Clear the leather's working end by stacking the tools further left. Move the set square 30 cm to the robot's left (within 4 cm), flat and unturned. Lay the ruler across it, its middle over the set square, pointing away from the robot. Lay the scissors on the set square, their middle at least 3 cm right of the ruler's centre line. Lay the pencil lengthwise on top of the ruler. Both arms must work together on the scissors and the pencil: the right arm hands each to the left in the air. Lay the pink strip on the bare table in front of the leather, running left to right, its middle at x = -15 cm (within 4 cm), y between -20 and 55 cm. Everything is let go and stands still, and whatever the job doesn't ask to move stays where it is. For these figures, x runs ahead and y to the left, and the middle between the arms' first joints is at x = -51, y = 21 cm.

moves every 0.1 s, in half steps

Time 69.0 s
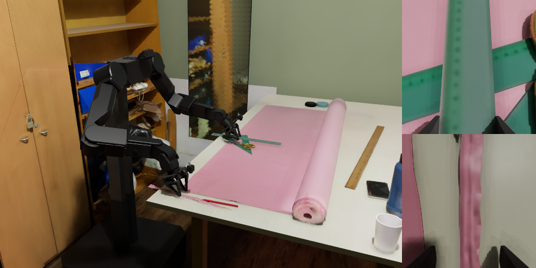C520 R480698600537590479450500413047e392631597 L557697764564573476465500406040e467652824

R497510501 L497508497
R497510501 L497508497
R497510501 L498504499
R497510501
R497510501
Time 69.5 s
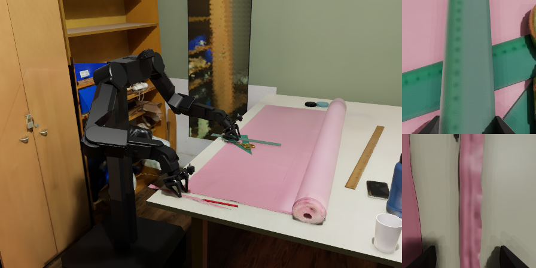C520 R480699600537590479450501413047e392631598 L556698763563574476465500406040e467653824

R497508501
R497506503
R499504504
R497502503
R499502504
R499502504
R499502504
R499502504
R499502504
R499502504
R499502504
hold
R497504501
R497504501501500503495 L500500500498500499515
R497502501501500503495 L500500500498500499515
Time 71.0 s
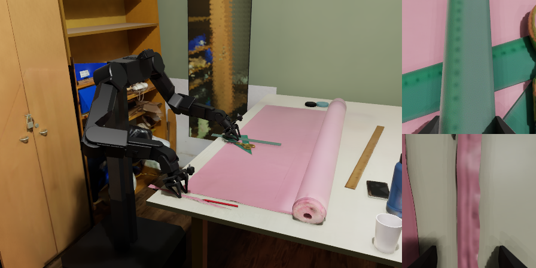C520 R480700600537590479450500414044e392632598 L557698763564573476465500406045e467653824

R499502502499500502493 L500502500499498502514
R501502503500498500493
R501502503500500500493
R499500502500500500493
R499500502502500501493
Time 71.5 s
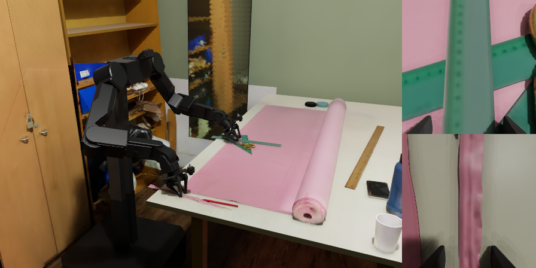C520 R480700600537590479450500413034e392632598 L556698763564573476465500406053e467653824

R498500499500500500493
R499500497500502500493
R498500499500502500493
R498500499500500500493
R500500500500500500493
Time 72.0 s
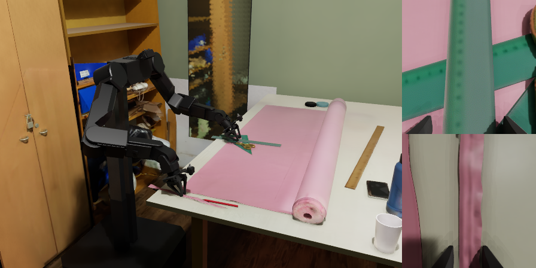C520 R480700600537591479450500413021e392632598 L556698763564574476465500406053e467653824

R499500497500500500493
R499500497500500500493
R499500497500502500494
R499500497500502500495
R501500498500500500495
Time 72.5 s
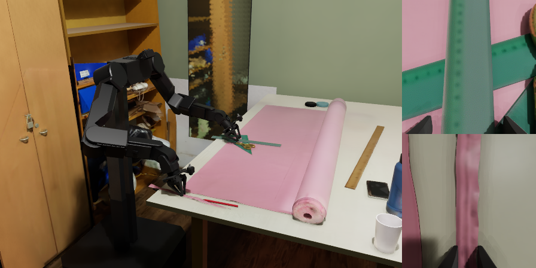C520 R480700600537591479450500413014e392631598 L556698763563574476465500406053e467653824

R501500498500500500495
R499482497500500500506 L500482500
R499464497 L500466500
R501444498500492500500 L499442497499510497500
R508426497497482497500 L501424492500516496500
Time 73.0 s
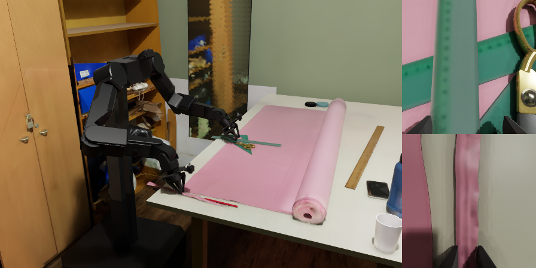C520 R478698603534592483454501411014e392630597 L554695761559576473462497408053e467652824

R510424497494472493500 L501418492503524493500
R512434509495464491500 L501418477501530492500
R504458527497460497500 L492436460500532494500
R502472533497462497500 L487452452500532494500
R505474532496462494500 L476474446501532496500
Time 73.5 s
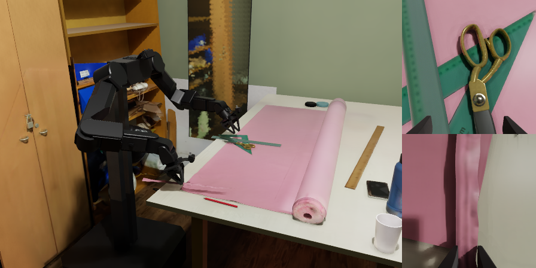C520 R478691610539592495482502402014e389623594 L552683754554574460442498418053e471646828

R504474529496462494500 L474482445503532497500
R505474526495462496500 L476484446503532497495
R507474526494462493500 L477482444501532496495
R507476526494462493500e500490496 L475484443501532498493
R504480527495462496500e501492498 L475488443501532498493
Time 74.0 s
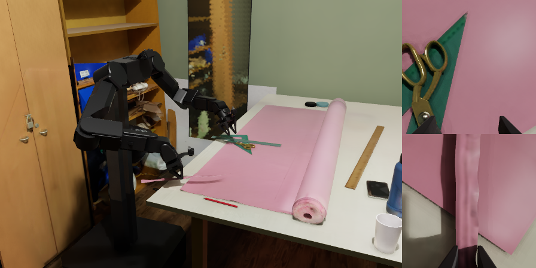C520 R477690622539592510519502402014e389620593 L544681740541575448422499438047e476644826

R506480528497462497500 L477488439501532498493
R509482527496464494500 L477492437501532498493
R512480524494464493500 L477494437501532498493e527506465
R510486530495462496500 L477494439500530500494e525506463
R514488531498464495500 L478494440500530500500
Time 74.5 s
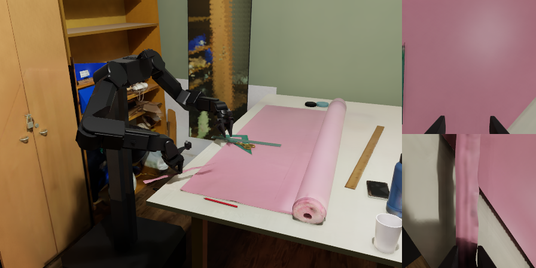C520 R475689634533591525556502417014e392620593 L536679723522575438406499465033e483645818

R516488530498464495500 L478494442503532499500
R512490529498464495500 L480494443503530499500
R516488530498464495500 L477494439501530498500
R516494530498464495500 L475496439501530498500
R517500528496464494500 L478496442500530500500
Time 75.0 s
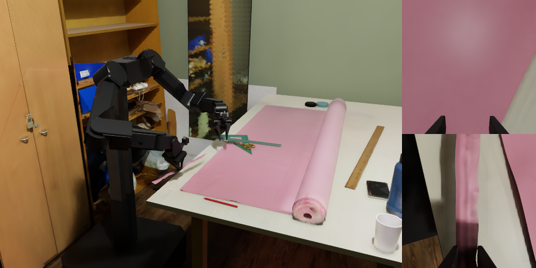C520 R474689645524591535580503440014e399621593 L529678710507575435401500490033e490644809

R515498510497480497500 L490496464500518500500
R518504498497484497500 L495496470503514499500
R515510489497482497500 L491500475503516499500
R519516490497484497500e520512508 L488496465501518498500
R518508492498488495500e515510506 L492494471500514500500
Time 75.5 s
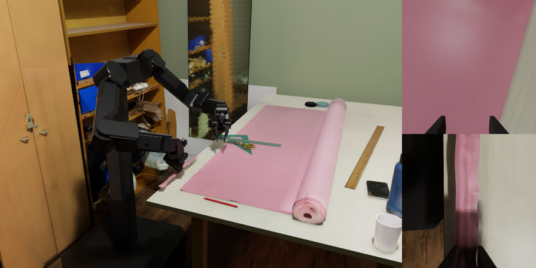C520 R474694649515591539591503459014e405624595 L525678700495576435400500507033e495643801

R519498490 L495496481500510500500
R515492484 L498498484501508498500
R515490484497504497500 L495498485501508498500
R514490486497504497500 L496498483501508498500
R514490486 L497496486501508498500
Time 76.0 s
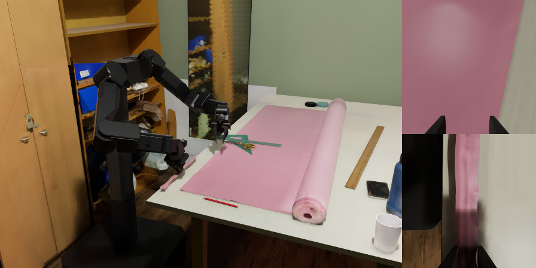C520 R474695649514591540592502461014e406625596 L523678697490576435401499514033e497642797

R516490487 L499496487501508498500
R511492489 L499496487501508498500
R507494492 L501496492
R507494494 L501498496
R504494495
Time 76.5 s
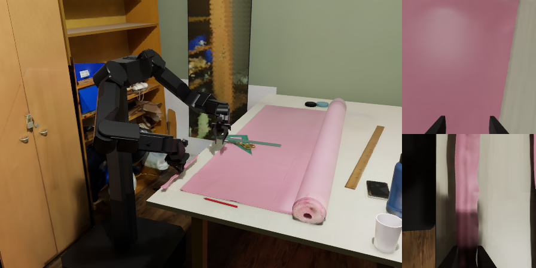C520 R476694648516591539591501460014e406625596 L523678695488576436402499518033e498641795

R503496497
hold
hold
L502496501
L502496501
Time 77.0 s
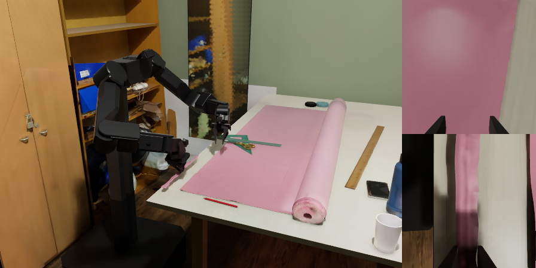C520 R476694648516591539591501459014e406624596 L523678695488576436402500518033e498641795

hold
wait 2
R500512500
R499524497498504499500
R495530496
R490532505
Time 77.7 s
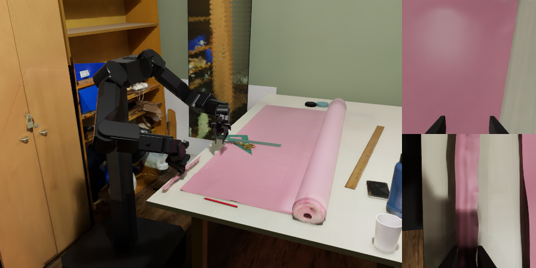C520 R477695646519591537591498458014e405625596 L523677694488576436402500518033e498641794

R491526507
R494520509
R494516509
R493518508
R491516507
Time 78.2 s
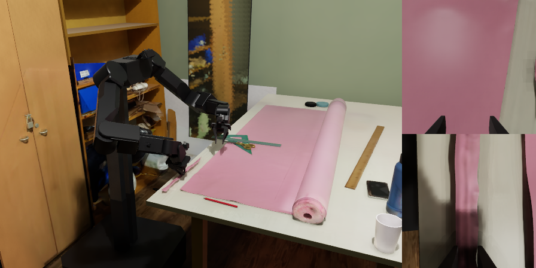C520 R477697646519591537590499457014e406626596 L523677694488576436402500518033e498641794

R491516507
R491514507503498503525
R493514508501500503525
R493512508501500503517
R492512510
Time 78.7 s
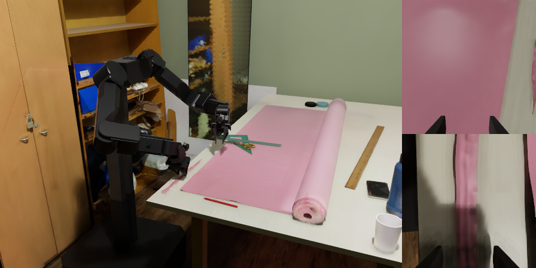C520 R477698647519591537590499457037e406626596 L523677694488576436402500518033e498641794

R493508508
R497506503
hold
R498496499
R500486500
R499466502
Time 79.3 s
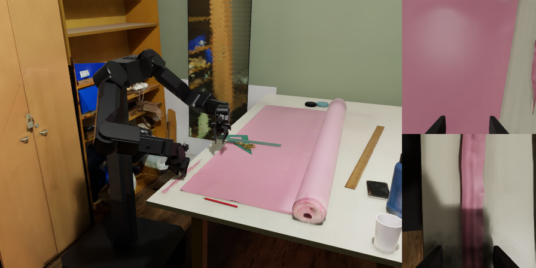C520 R476699647517591538590501457037e406626596 L523677694488576436402500518033e498641794

R500448500
R509432493
R518422475498502493500
R526438461500518494500
R529456453502532494500
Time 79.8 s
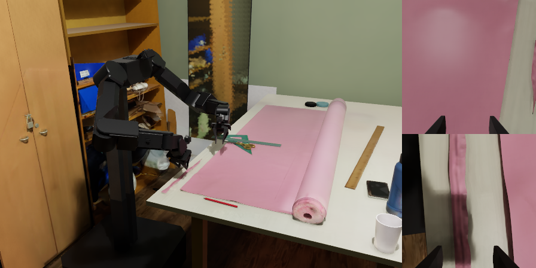C520 R479688644521590538586501450037e404622594 L523677694488576436402500518033e498641794

R525478447502538494500
R526486444502538494500
R519496445505538498500
R524498445505538498500
R525498437503540497500
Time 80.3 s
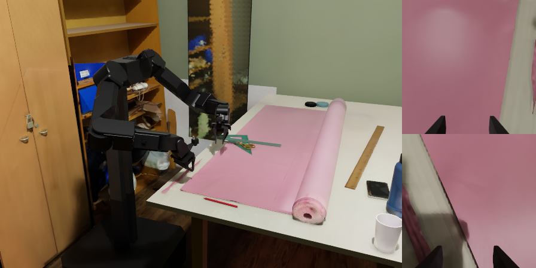C520 R487686633536588531566500425037e400622594 L523677694488576436402500518033e498641794

R523498436501542496500e478510502
R522498438501540496500e477512504
R523498442504540495500
R528496444504540495500
R529496449502538494500
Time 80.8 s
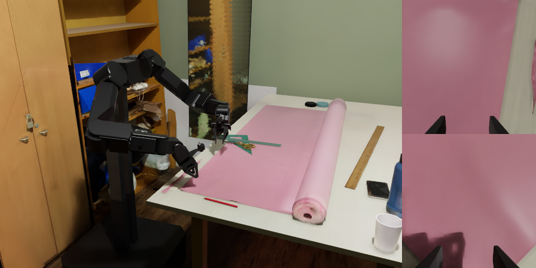C520 R494686618548586516535499406037e397624595 L523677694488576436402500518033e498641794

R531498454503538493500
R529500458505538493500
R528502455504538495500
R529500453502538494500
R531498454503536493500
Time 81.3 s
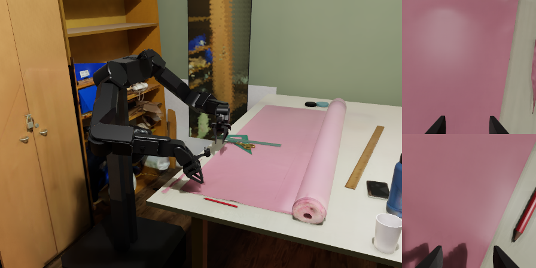C520 R501686606555583500501499400037e399629597 L523677694488576436402500518033e498641794

R530500456502536494500
R530500452500538494500
R533498455500536494500
R522494470500522496500
R522494472500520496500e518520514
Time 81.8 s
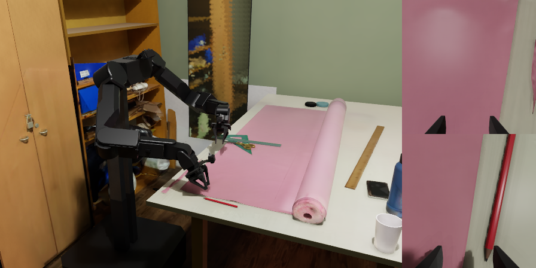C520 R506688597555582484474499403037e404634600 L523677694488576436402500518033e498641794

R523492464498524493500e520520514
R524498471500524494500
R515500482499514497500
R513500488499508497500
R512500485499508497500
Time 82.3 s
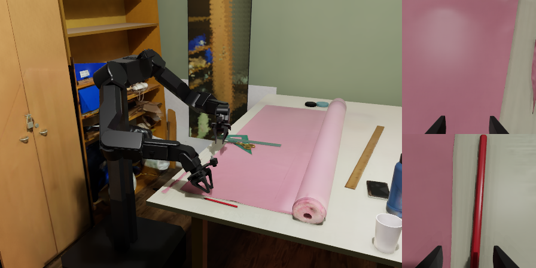C520 R509690592554580476461499408037e407638603 L523677694488576436402500518033e498641794

R511502487499508497500
R513502490500506496500
R512502492500506496500
R508504490501508498500
R507500492
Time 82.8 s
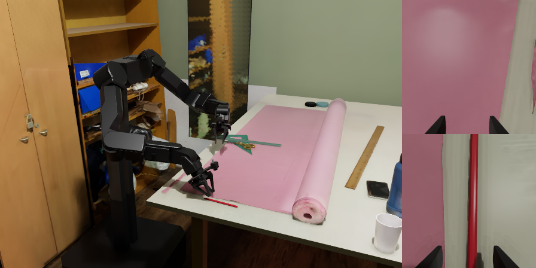C520 R510693591554580473456499410037e409639604 L523677694488576436402500518033e498641794

R507494494
R507488492
R507488494
R507488494
R509486495
R509488495
R506490496
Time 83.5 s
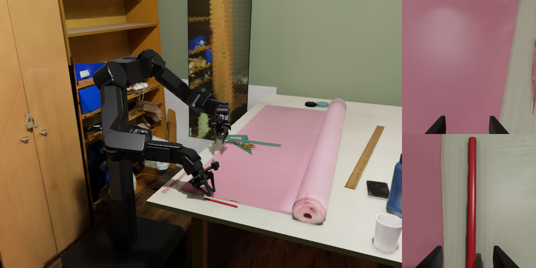C520 R511692590554580473455500411037e410639605 L523677694488576436402500518033e498641794

hold
hold
hold
R501508496500502500495
R505514493500502500495
R505520493
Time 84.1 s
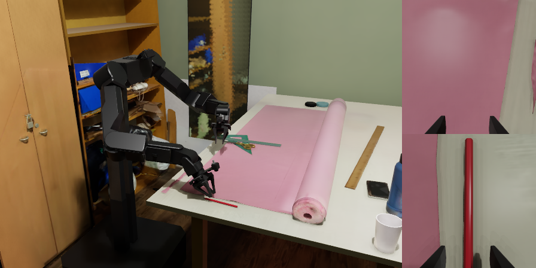C520 R511694589554579472454500411033e410640605 L523677694488576436402500518033e498641794

R507520494
R503520497
R501520498
R499514502
R499512502
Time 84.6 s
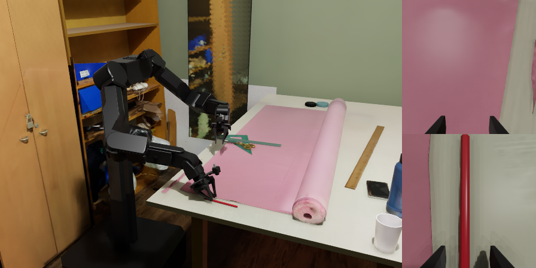C520 R512697588554579472454500411033e411641606 L523677694488576436402500518033e498641794

R499510504
R499512504
R499512504
R498516506
R498516506
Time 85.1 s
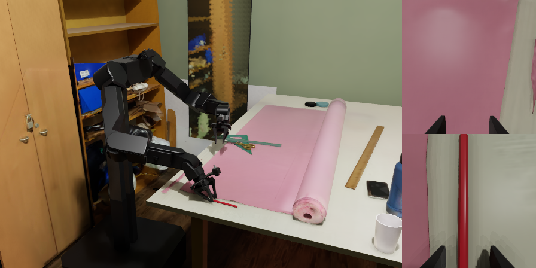C520 R512698587554579471454500411033e412641606 L523677694488576436402500518033e498641794

R498516506
R498514506
R496512505
R496510505
R496508505
R497508503
R497508503
R497506503
R499506504
R499506504
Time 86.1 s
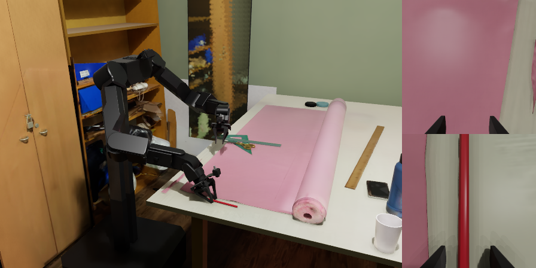C520 R513699587554579471454500411033e412641607 L523677694488576436402500518033e498641794

R499504504
R497504501
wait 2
R500500500500502500495
R500500500500502500495
R499502502500500500493
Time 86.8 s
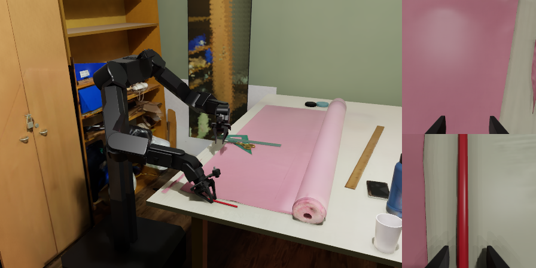C520 R512700587554579471453500412027e412642607 L523677694488576436402500518033e498641794

R501500503500500500493
R501500503500500500493
R500500504500500500493
R501500503500500500493
R500500504500500500493
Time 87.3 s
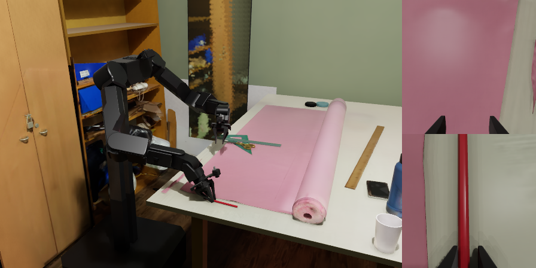C520 R512700587554579471453500412014e412642607 L523677694488576436402500518033e498641794

R501500503500500500495
R501500503500498500495
R501500503500498500495
R499500502500500500495
R499500502500500500495
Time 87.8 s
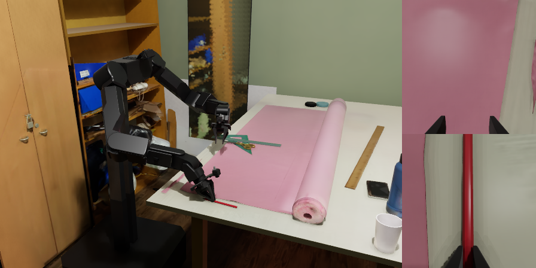C520 R512700587554579471453500412007e412642607 L523677694488576436402500518033e498641794

R499502502500500500495
R500502500500500500506
R500484500
R499466502
R500442500500490500500
R505422498497480497500
R503418497496474494500
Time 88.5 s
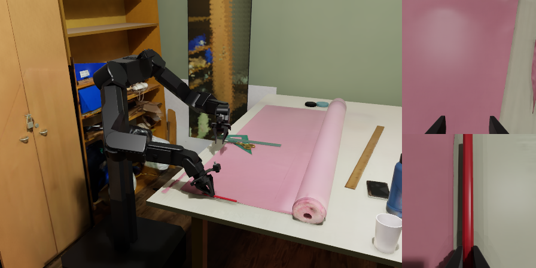C520 R512695592554581478462501407007e410640605 L523677694488576436402500518033e498641794

R509418510497468492500
R513440537496462494500
R513458548496462494500
R511470549498464495500
R510472547498464495500
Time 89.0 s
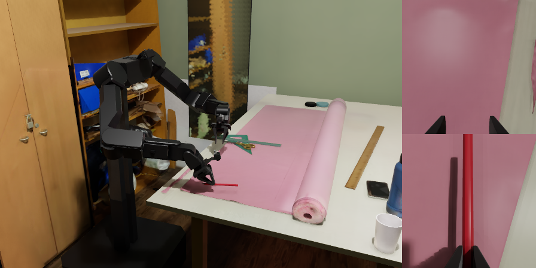C520 R513689606559580499496501400007e408635601 L523677694488576436402500518033e498641794

R511470543498464495500
R512470541498464495500
R512470541498464495500e510490495
R511474539497466497500e513492499
R514478540497468497500
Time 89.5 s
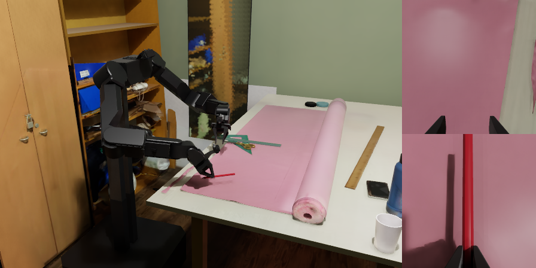C520 R513688622556580520531502405007e410633601 L523677694488576436402500518033e498641794

R522474547498466495500
R521478549498464495500
R518486548497466497500
R517488543497466497500
R518486546500466496500
